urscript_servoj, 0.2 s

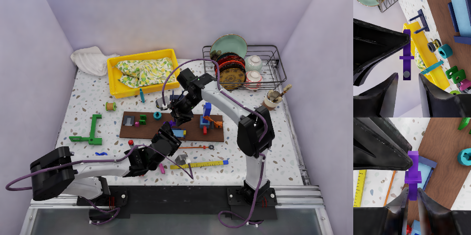R joints 36 114 100 -65 -41 -68, 279 5 134, -27 61 -75, 94 33 -8, 12. L joints -68 75 31 14 -37 87, 247 45 153, 82 -41 -40, -22 42 -88, 32. Camera -159 8 966, 49 -1 -87, 0 -100 1
servoj([0.6242, 1.9934, 1.7367, -1.1354, -0.7095, -1.1888]) # right
rq_move(219) # right
servoj([-1.1803, 1.3166, 0.5422, 0.2507, -0.6457, 1.5211]) # left
rq_move(159) # left

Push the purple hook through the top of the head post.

rq_move(255) # right
servoj([-1.1538, 1.3466, 0.5436, 0.3096, -0.6048, 1.5480]) # left
rq_move(160) # left
